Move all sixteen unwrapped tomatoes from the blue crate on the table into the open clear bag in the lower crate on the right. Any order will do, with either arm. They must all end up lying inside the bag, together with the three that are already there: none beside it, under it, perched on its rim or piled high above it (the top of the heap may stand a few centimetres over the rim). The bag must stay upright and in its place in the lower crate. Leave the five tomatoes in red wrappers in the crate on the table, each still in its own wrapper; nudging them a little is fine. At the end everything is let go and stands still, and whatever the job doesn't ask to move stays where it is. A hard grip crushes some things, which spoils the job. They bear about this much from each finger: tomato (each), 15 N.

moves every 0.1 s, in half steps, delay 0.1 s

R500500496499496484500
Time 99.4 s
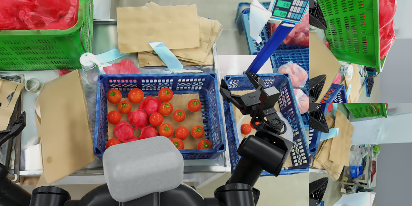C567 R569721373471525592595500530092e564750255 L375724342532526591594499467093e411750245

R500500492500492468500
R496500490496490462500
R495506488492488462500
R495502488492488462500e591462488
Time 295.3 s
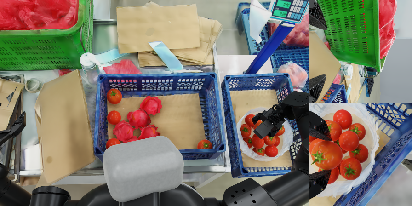C567 R624814346499600500434499575062e609700286 L375724342532526591594499467093e411750245

R500518502
R500516500
R500516498
R500516498
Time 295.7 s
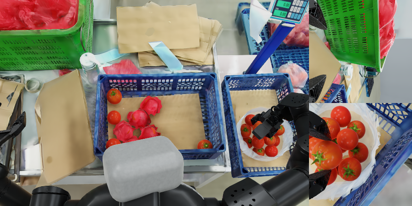C567 R624817346499600501434498575062e607702287 L375724342532526591594499467093e411750245

R500514500
R500514500
R500508500
hold
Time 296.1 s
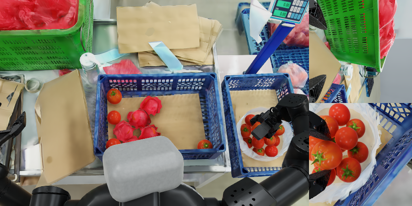C567 R624820346499600501434499575062e605704289 L375724342532526591594499467093e411750245

hold
hold
R500498500500500500514
R500498500500500500510
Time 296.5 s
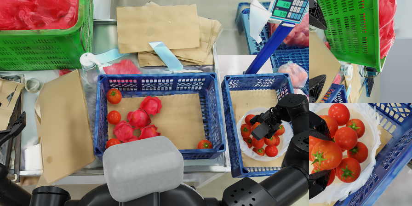C567 R624820346499600501434499575064e605704289 L375724342532526591594499467093e411750245

R500496500500502500507
R500494500
R500484500
R500474500
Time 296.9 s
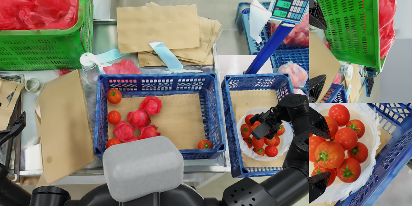C567 R624818346499600500435499576071e607702287 L375724342532526591594499467093e411750245

R500448504
R498428506
R498408506
R496396502
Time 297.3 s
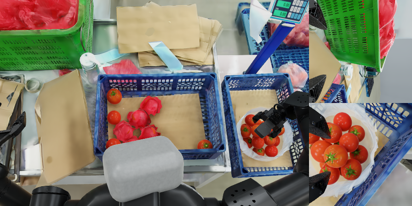C567 R624806345499600499435500576071e612696281 L375724342532526591594499467093e411750245

R492400502
R490412504
R486436501
R488450503
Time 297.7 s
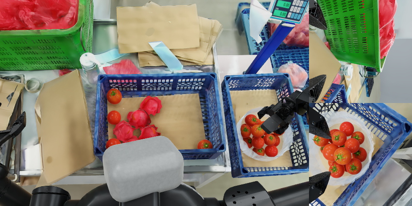C567 R623789344499600500435499576071e617689275 L375724342532526591594499467093e411750245

R492474504
R496488506
hold
hold
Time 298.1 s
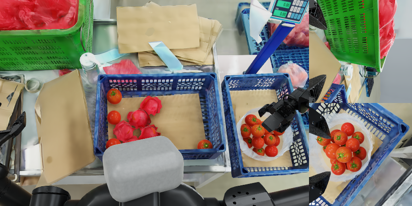C567 R622785345499600501435499576071e618686272 L375724342532526591594499467093e411750245

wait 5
R496484500500500500506
R492470500500500500506
R484446503502502502505
R476432503502506504500
R460416506502510506500
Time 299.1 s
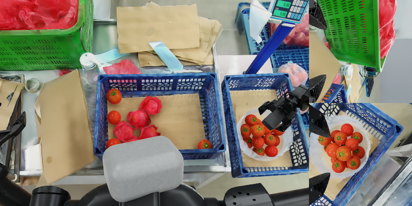C567 R619776345498600500437498577076e620684269 L375724342532526591594499467093e411750245

R448408505502512506500
R429412509502512506500
R420418508502514506500
R420438506502510506500
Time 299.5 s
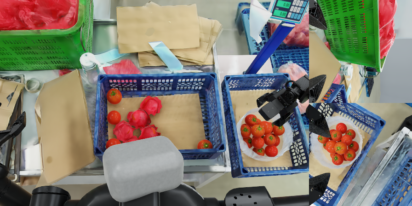C567 R606758346493600501446496584076e621679264 L375724342532526591594499467093e411750245

R430454505502508506500
R434470503500510506500
R432474505500510506500
R430480505500510506500
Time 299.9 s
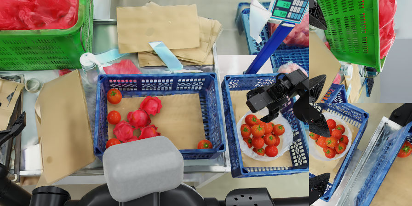C567 R593751346489599502454494589076e621678264 L375724342532526591594499467093e411750245

R428482504500508506500
R426488504500508504500
R426490504500510504500
R424494504500510506500
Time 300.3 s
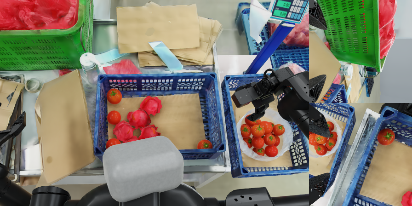C567 R579748347486599502462493592076e621679267 L375724342532526591594499467093e411750245

R426496506500510506500
R424500504500508506500
R424502504500508506500
R424504504498510506500e486528537
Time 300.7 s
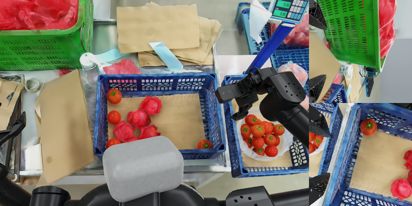C567 R564748348483598503470492595076e619681273 L375724342532526591594499467093e411750245

R424504504498510508500e482532539
R424508502498510508500
R426510500498510506500
R424510502498510506500
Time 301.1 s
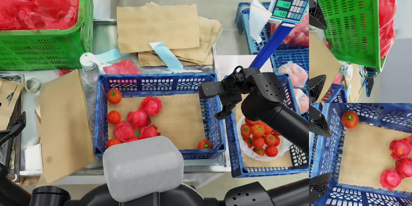C567 R550749349479598503480492598076e615686281 L375724342532526591594499467093e411750245

R426512502498510506500
R426512500498510506500
R426512500498510506500
R424514500498510508500
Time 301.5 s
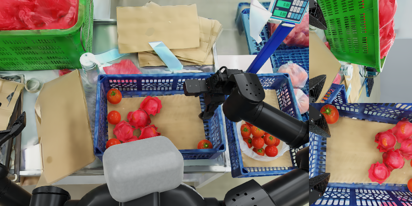C567 R536751350475597504489493599076e609691290 L375724342532526591594499467093e411750245

R424516500498510508500
R426516498496510506500
R426514498496510506500
R426516500498510506500
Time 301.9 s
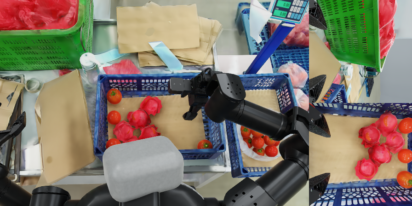C567 R521754350471596504498495600076e600696299 L375724342532526591594499467093e411750245

R428516500498510506500
R428516500496510506500
R428516500496510508500
R428518500496510508500
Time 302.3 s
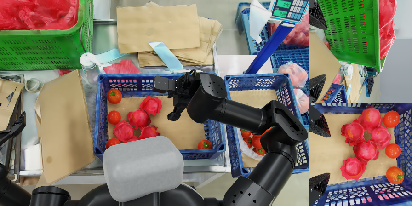C567 R507756351467594505506497600076e589703306 L375724342532526591594499467093e411750245

R428518498496510506500
R428518498496508506500
R428518498496508506500
R430520501496510506500
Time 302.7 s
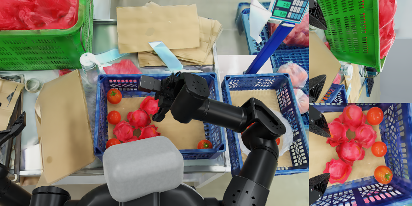C567 R493760351464593505513500599076e578707311 L375724342532526591594499467093e411750245

R428518498496510504500
R432510503498512504500e454468534
R428510504498512504500
R428514500496508504500
